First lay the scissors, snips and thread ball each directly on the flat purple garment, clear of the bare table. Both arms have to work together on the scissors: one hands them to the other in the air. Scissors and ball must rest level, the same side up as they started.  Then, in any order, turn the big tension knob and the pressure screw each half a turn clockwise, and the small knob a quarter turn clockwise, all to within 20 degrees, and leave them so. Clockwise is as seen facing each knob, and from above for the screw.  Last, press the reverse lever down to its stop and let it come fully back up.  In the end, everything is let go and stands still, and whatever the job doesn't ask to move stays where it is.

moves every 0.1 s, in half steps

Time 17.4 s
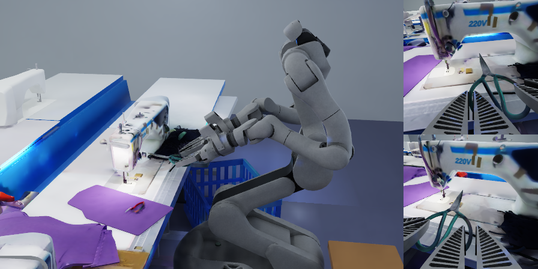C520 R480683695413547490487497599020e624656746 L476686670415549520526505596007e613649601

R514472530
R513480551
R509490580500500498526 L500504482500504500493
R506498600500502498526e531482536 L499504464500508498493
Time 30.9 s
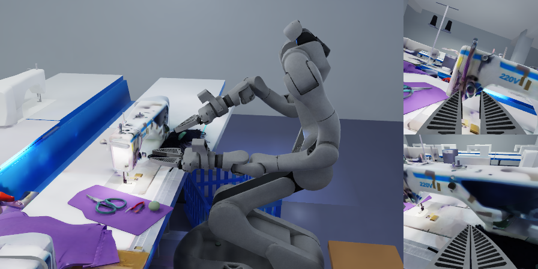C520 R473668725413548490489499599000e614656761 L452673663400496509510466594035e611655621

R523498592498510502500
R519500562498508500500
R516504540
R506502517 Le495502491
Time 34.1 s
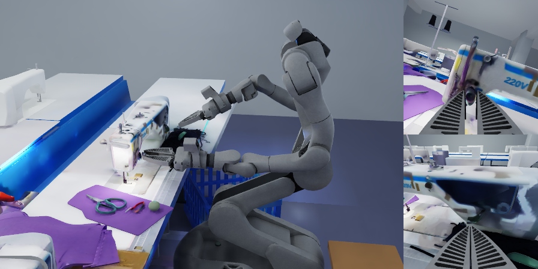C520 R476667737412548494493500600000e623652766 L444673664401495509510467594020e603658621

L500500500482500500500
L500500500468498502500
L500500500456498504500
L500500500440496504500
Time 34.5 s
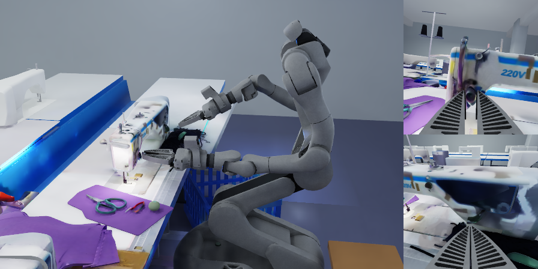C520 R476667737412548494493500600000e623652766 L444673664401495509509493599020e603658618

L502500500430496506500
L500500500424496506500
L500500500420496507500
L500500500420496507500
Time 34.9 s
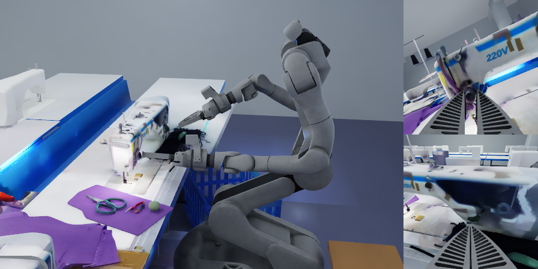C520 R476667737412548494493500600000e623652766 L444673664400495508505548588020e600657613

L500500500420496507500
L500500498420496505500
L500500498420496505500
L500498498420496507500
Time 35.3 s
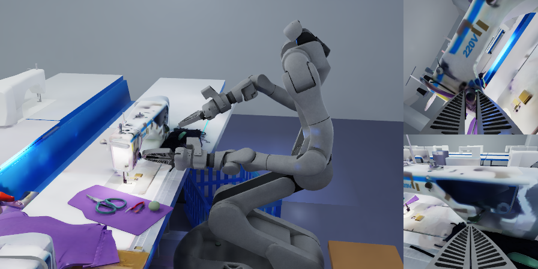C520 R476667737412548494493500600000e623652766 L444673664400495508500589546020e596657608

L500498498420496507500
L500498500418496507500
L500498500418496507500
L500498500420496509500
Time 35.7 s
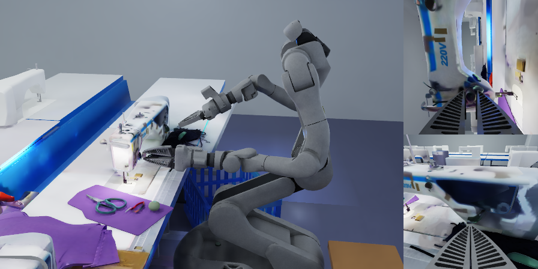C520 R476667737412548494493500600000e623652766 L444673664400496508495599489020e590657605

L500498500420498509500
L500498500418498507500
L500498500418496507500
L500498500422496509500
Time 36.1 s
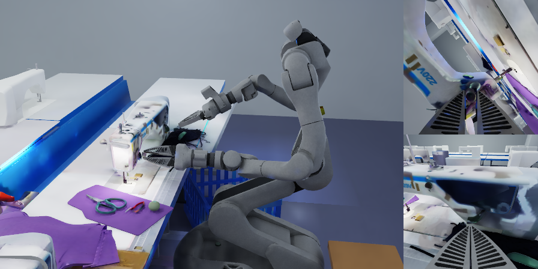C520 R476667737412548494493500600000e623652766 L444673664400496508492576435020e584656600

L500498500426498508500
L500498502438498506500
L500498502448498505500
L500498502462500503500
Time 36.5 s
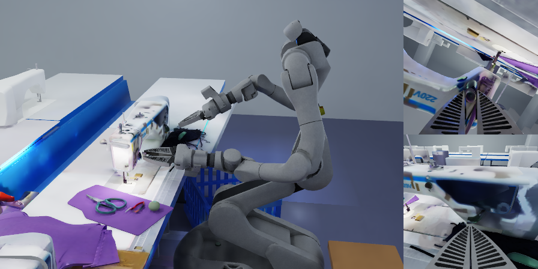C520 R476667737412548494493500600000e623652766 L444673664400495508491542410020e582654597

L500500502474500502500
L500498502486500502500
hold
hold
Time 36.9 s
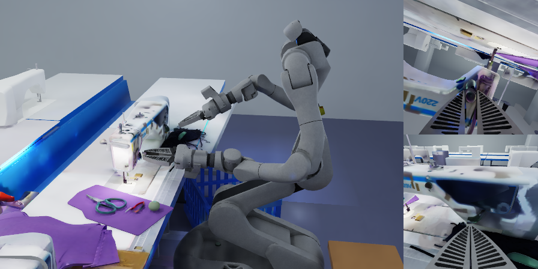C520 R476667737412548494493500600000e623652766 L444673664400495508491534407020e581654596

hold
L500498502500500500514
L500498502500500500512
L516500502500500500508
L530500500
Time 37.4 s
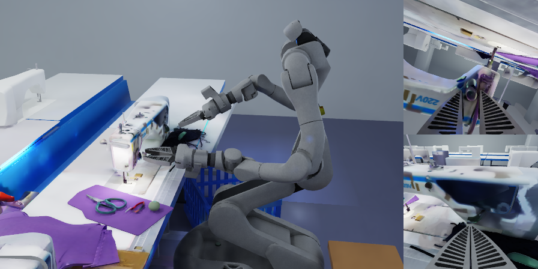C520 R476667737412548494493500600000e623652766 L446672664400495508491534406031e582654596

L534498499514500498495
L530490498528498496495
L518478502552496495495
L511468505570494494500
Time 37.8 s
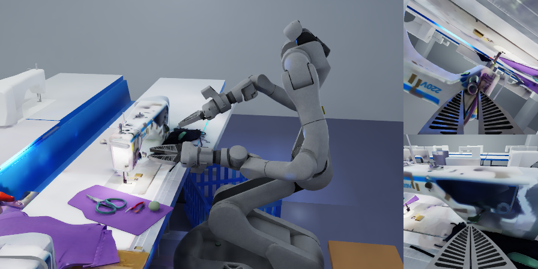C520 R476667737412548494493500600000e623652766 L450670664400497505494557418025e587654598

L506456503584494495500
L505450503592494493500
L503444504596494495500
L501444504596496497500
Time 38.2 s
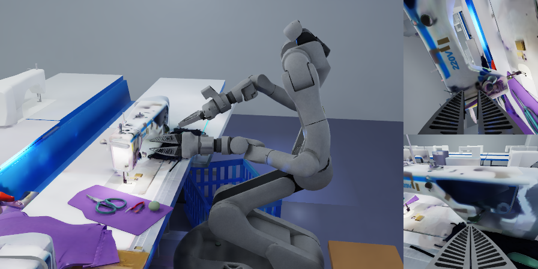C520 R476667737412548494493500600000e623652766 L450661665400500501500595470025e591657605

L496448501589496498500
L496450501579498501500
L496462499557498502500
L498476498536498501500
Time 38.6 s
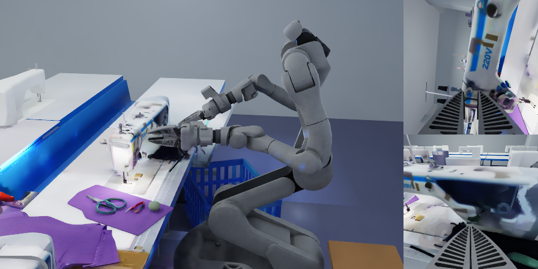C520 R476667737412548494493500600000e623652766 L449653665400500500500598519025e594658610

L500490500518500500500
L502496500506500499500
hold
hold
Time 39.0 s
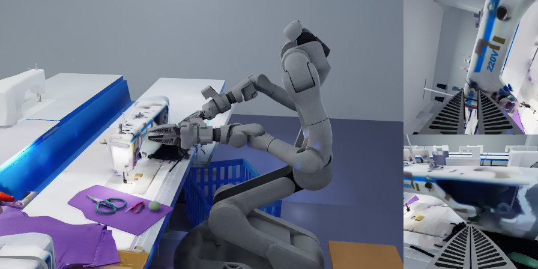C520 R476667737412548494493500600000e623652766 L449652666400500500500597524025e594658611

hold
L490504499
L478504499
L472504500
L474502502
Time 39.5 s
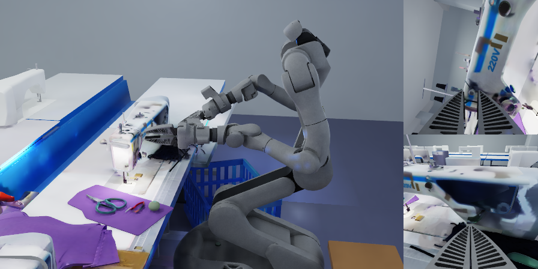C520 R476667737412548494493500600000e623652766 L446652665400500500500597524025e592659612

L478502501
L480502501
L488504502
L496504503
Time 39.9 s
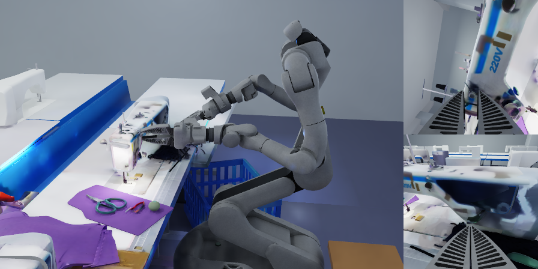C520 R476667737412548494493500600000e623652766 L443652665400500500500597524025e590659613

L498504500500500498495
L498504500500500498495
L498500500500498500494
L500498500500498502494
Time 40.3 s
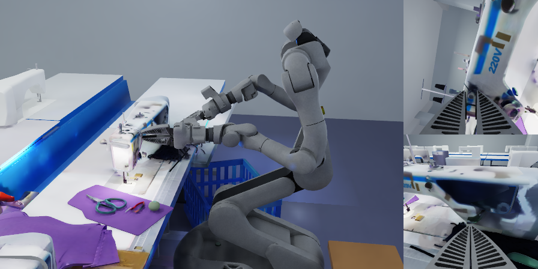C520 R476667737412548494493500600000e623652766 L442652666400500500500597524017e590659613

L500502498500500500494
L500502498500500500494
L500500498500500500495
L500500498500500500495
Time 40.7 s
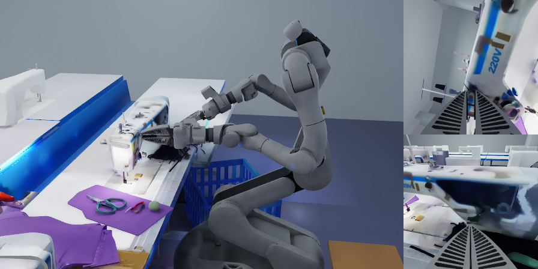C520 R476667737412548494493500600000e623652766 L442652666400500500500597524013e589659613

L500500498500500500495
L500500498492500499507
L500500500484500500500
L502500498470500500500
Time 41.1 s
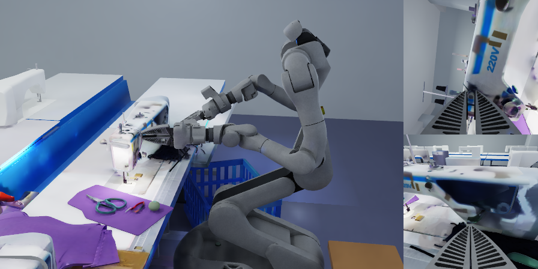C520 R476667737412548494493500600000e623652766 L443652666400501500501599516013e588659612

L502500498458498500500
L500500498443498500500
L498500498434500501500
L498500500425502500500
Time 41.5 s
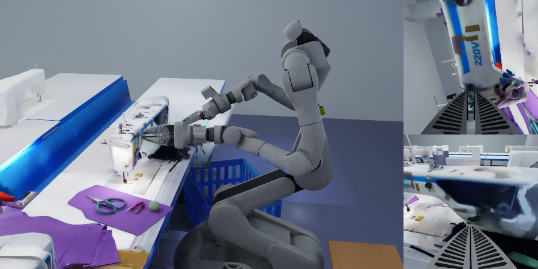C520 R476667737412548494493500600000e623652766 L443653665400501499501596473012e584658608

L498500500421500501500
L498500500421500501500
L498500502421502499500
L498500502425502498500
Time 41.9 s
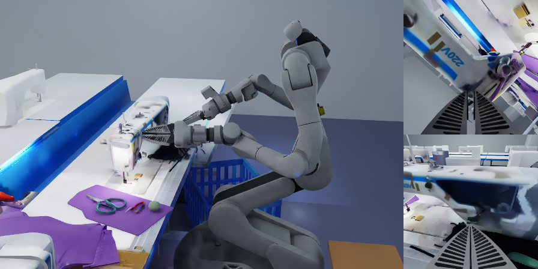C520 R476667737412547494493500600000e623652766 L443652665400500499501567426011e580656600

L498500502427502500500
L498502502437500500500
L498502502449500499500
L498500502464500499500
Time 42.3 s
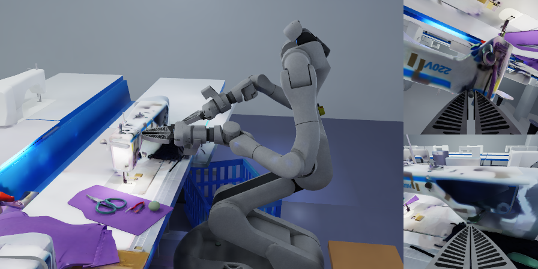C520 R476667737412547494493500600000e623652766 L443652665400500498501533406011e576653595

L498500502474502500500
L498502502486502500500
hold
hold
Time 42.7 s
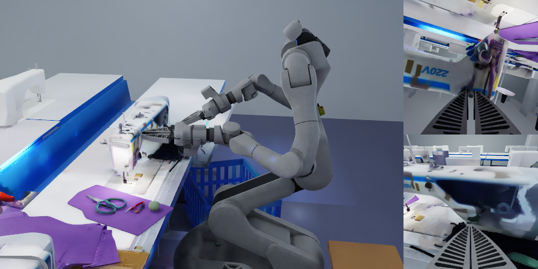C520 R476667737412547494493500600000e623652766 L443652665400500499501525403011e574652594

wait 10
L498502502498500500514
L498502502498500500513
L514502502498500498508
L531500502
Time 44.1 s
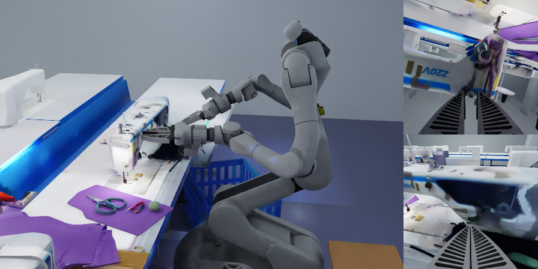C520 R476667737412547494493500600000e623652766 L444652665400500499501524403023e574651592

L534486497493506495500
L529478494486512488500e500460437
L523466491480518485500e489442421
L519456491474522483500
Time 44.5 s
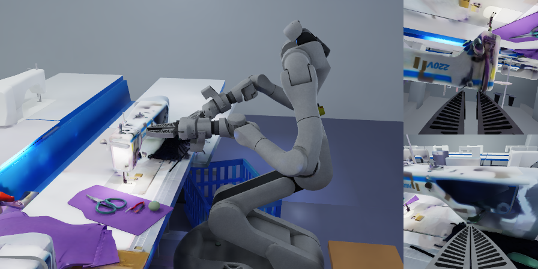C520 R476667737412547494493500600000e623652766 L449647663401509507494515401023e575644582

L521456493474522483500
L522458495475522483500
L518464496477520483500
L514466496478518485500
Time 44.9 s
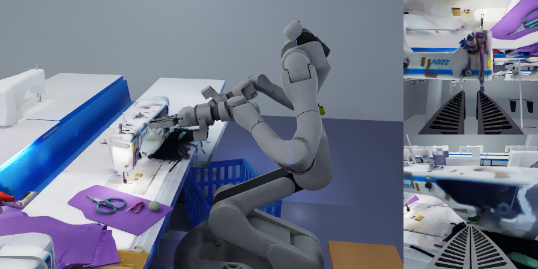C520 R476667737412547494493500600000e623652766 L452640661405525519481501402023e571630570

L509464495480516487505
L507464493480514489505
L499466492484512488500e455466492
L489464491486508488500e443458494
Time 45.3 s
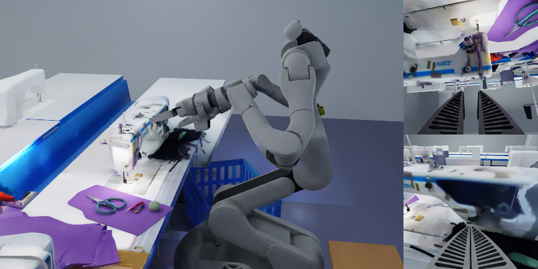C520 R476667737412547494493500600000e623652766 L454635661411538525470493405026e563621566

L480464489488506486500
L476460485488504486500
L469460482490502485500
L465458483492500487500e453372482
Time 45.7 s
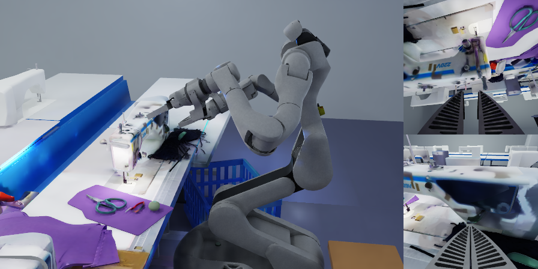C520 R476667737412547494493500600000e623652766 L452632661419552526464491407027e550607565

L461462481494498487500e458370488
L456458476494494487500
L455456482496492486500
L454452488498492488500e448432519
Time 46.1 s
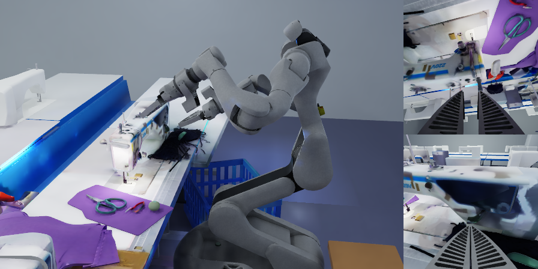C520 R476667737412547494493500600000e623652766 L446630658427565522465492407027e540589566

L459458494500492488500e462418515
L458452490501490490500
L460454491503486494500
L463460495503484494500
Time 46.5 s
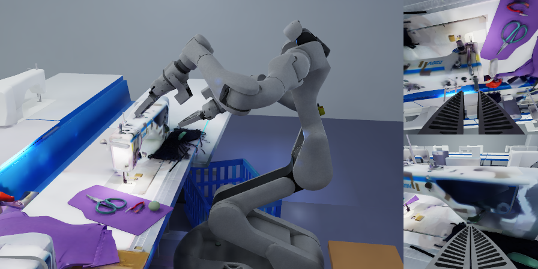C520 R476667737412547494493500600000e623652766 L441629657434573517471495405027e532575570

L465466497503484492500
L461458497503482494500
L464464501503480494500
L464462503503478494500
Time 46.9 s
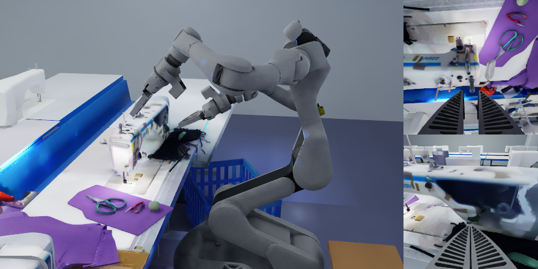C520 R476667737412547494493500600000e623652766 L437628656440579509482498402027e527561576

L469470506505470493500
L469474508505462495500
L471478512503458495500
L470476514503456495500
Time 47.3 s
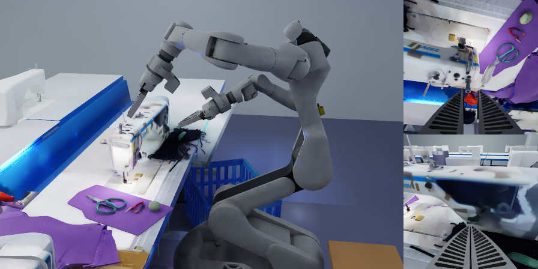C520 R476667737412547494493500600000e623652766 L433629656446584495509500400027e522545589

L472486516503448495500
L474498516503440495500
L474500520503440495500
L476504517501442494500e489458655
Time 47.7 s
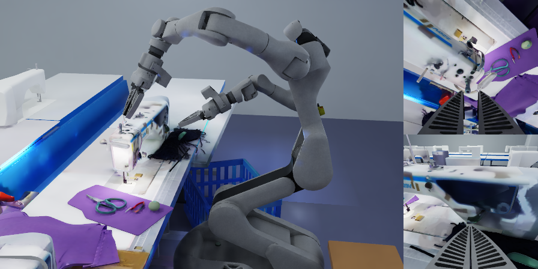C520 R476667737412547494493500600000e623652766 L430632658459588477549501413027e518532613

L482502513499456496500e495476624
L480492517500472500500
L491498507500486500500
L498502498500494500500e501498520
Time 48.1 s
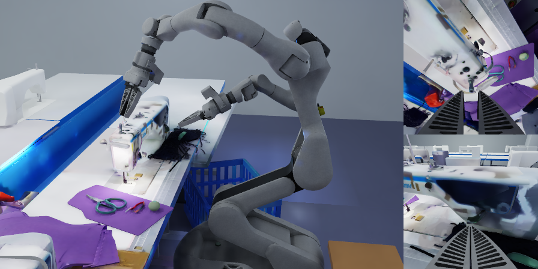C520 R476667737412547494493500600000e623652766 L428632660465589471563500423027e517530628

L501502496e503496510
L496496501
hold
hold
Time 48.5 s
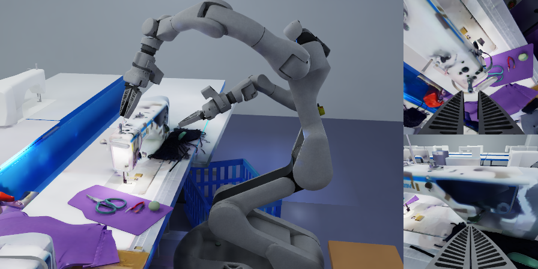C520 R476667737412547494493500600000e623652766 L427632660465589471564500423027e517530629

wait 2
L495510497
L493520491
L488530487
L486534484e501500524
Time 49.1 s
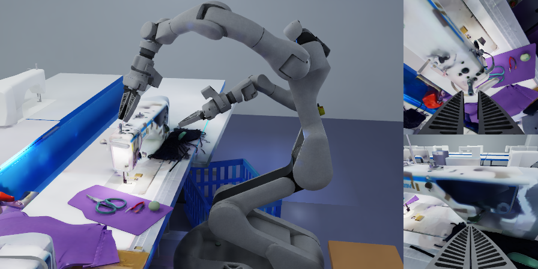C520 R476667737412547494493500600000e623652766 L426637658466589471564500424027e516531630

L488532486e506496531
L488512500
L492512499
L495516497
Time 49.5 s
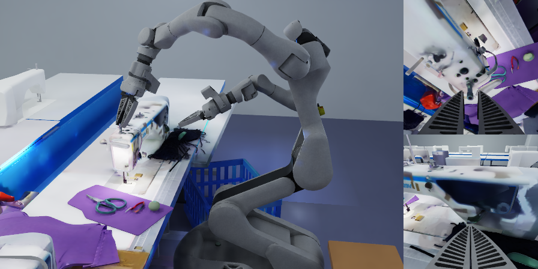C520 R476667737412547494493500600000e623652766 L424641657465589471564500424027e516531633

L497510496498502498495e505498520
L498504498498502498495e507494519
L497494506500502500492
L500498502500502500492
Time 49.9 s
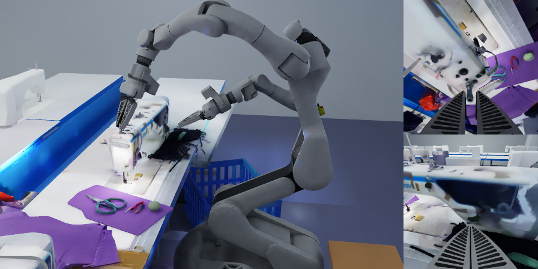C520 R476667737412547494493500600000e623652766 L423642657465589471564500423017e517531635

L500500500500502500492
L502500500500500500494
L502500498500500500494
L502500498500500500495
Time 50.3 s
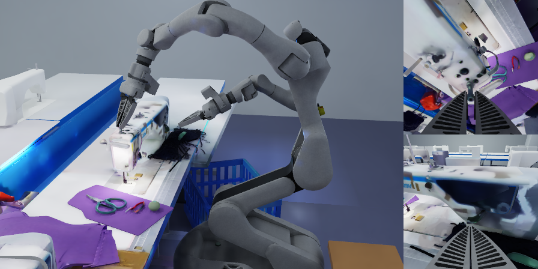C520 R476667737412547494493500600000e623652766 L423642657465589471564500423013e517531635

L502502498500500500495
L502500500500506500506
L502500500500512500500
L502500498500518500500
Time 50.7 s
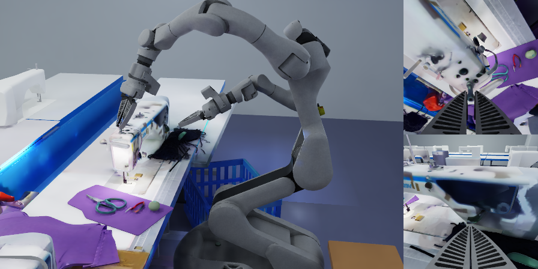C520 R476667737412547494493500600000e623652766 L423642657463589473559500419013e518529633

L502500500500522498500e515480494
L502500500500528498500e517478490
L500498500498534500500
L500500500500540500500
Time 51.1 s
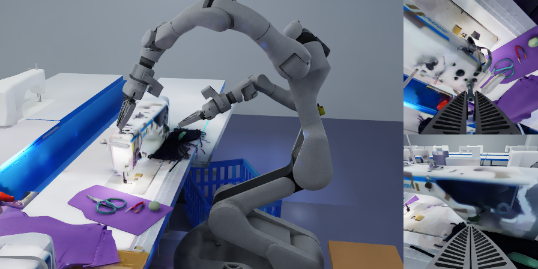C520 R476667737412547494493500600000e623652766 L423642657458589481540499409013e520526629

L502500500500546500500
L502500500502548500500
L500500500502550500500
L500500500502552500500
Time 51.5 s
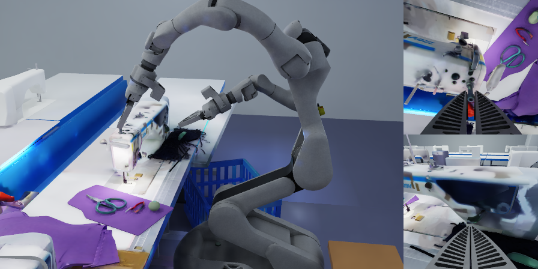C520 R476667737412547494493500600000e623652766 L423642657454589497505499400013e523524619

L500500500500552500500
L502500500500550498500
L502500500502548498500e497518452
L500500500502548498500e495522452
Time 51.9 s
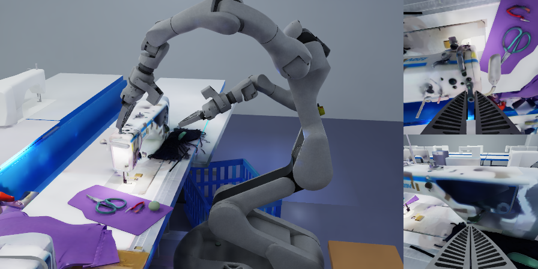C520 R476667737412547494493500600000e623652766 L423642658456589513468498405013e523526612

L502502500502546498500
L502500500502542498500
L500500500502540498500
L500500500502536500500
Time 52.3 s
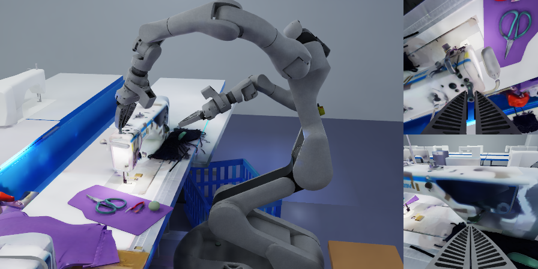C520 R476667737412547494493500600000e623652766 L423642658463589526440499420013e522529607

L500500500502532500500
L500500500502528500500
L500500502502522498500
L500500502502518498500
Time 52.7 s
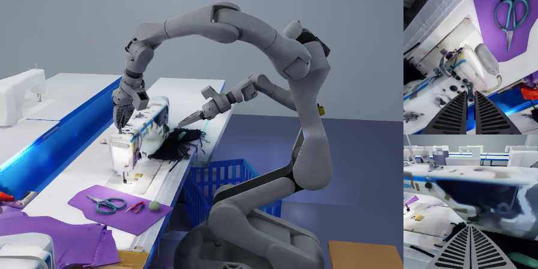C520 R476667737412547494493500600000e623652766 L423642658469589534425500433013e521530607

L500500500500516500500
L500500500500508500500
hold
hold
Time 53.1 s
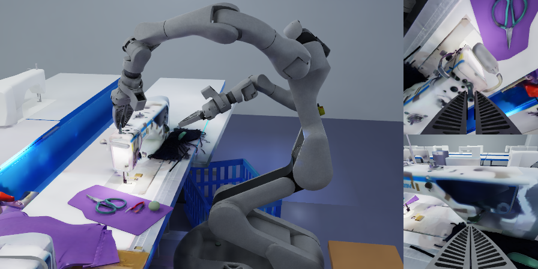C520 R476667737412547494493500600000e623652766 L423642658471589535422499437013e520531607

hold
L500500500500500500521
L500500500500500500521
L500500500500492500513
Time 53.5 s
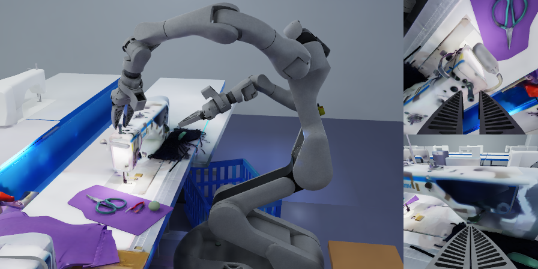C520 R476667737412547494493500600000e623652766 L423642658471589535423500436031e521531607

L500500500500484500500
L502500502500472500500
L502498500500464500500
L502500500500460500500
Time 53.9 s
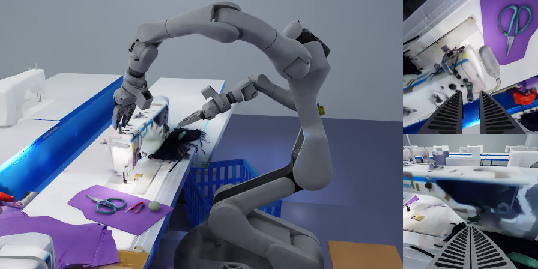C520 R476667737412547494493500600000e623652766 L423642658464589528439500421032e522530606

L502498498500458500500
L502498498498454500500
L496496501498452502500
L496498501498448502500e498496512
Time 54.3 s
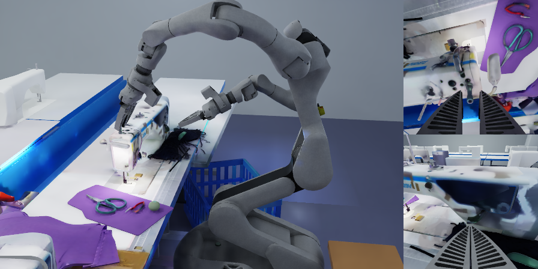C520 R476667737412547494493500600000e623652766 L423642657457589514470500405032e522528608

L496498501498442502500e494498517
L500502500500438500500
L500502500500436500500
L498500500498432502500
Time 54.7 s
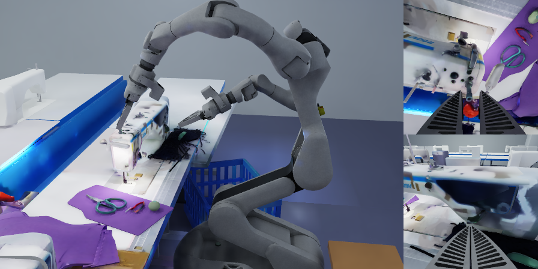C520 R476667737412547494493500600000e623652766 L423641657456589493515500401032e520528615

L500502500498428502500
L500504500498434500500
L498502498498442500500
L500504498498458500500
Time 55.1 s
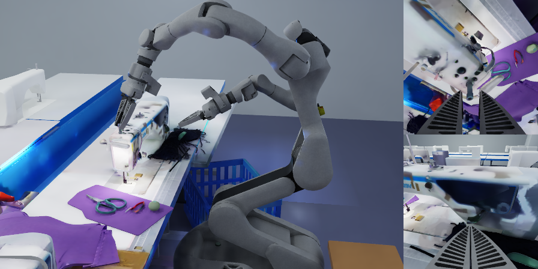C520 R476667737412547494493500600000e623652766 L423641656463589475556500417032e517531629

L500504500498470500500
L502502500500484500495e503500538
L502502502500494500495e507494523
L496492503500500502492
